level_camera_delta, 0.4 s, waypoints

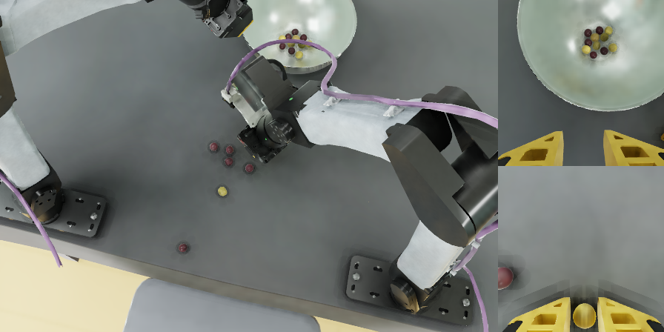R 23 845 365, -22 94 25, 74 0 67, 15. L -20 695 517, 37 87 31, 63 1 -78, 23. Camera 858, 0 94 35, 100 0 0

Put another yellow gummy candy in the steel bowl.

R526468500505507503485 L428486402511509484501
